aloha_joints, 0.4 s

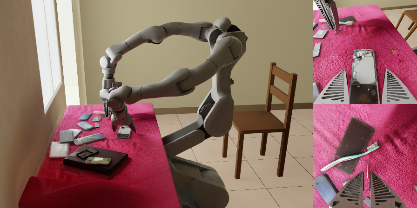R joints 14 -1 -152 -40 -77 51 -38, 623 -178 27, 6 0 -100, -71 71 -4, 16. L joints 21 39 80 -66 -25 3 -68, 528 41 21, -13 -60 -79, -98 19 1, 105. Camera 541 1783 808, -10 -93 -34, -99 11 0
[0.371, 0.677, 1.403, -1.150, -0.437, 0.059, -1.188, 0.87, 0.241, -0.025, -2.658, -0.691, -1.350, 0.888, -0.661, 0.13]

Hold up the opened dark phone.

[0.369, 0.677, 1.400, -1.135, -0.433, 0.046, -1.190, 0.87, 0.211, -0.009, -2.661, -0.642, -1.361, 0.900, -0.687, 0.14]
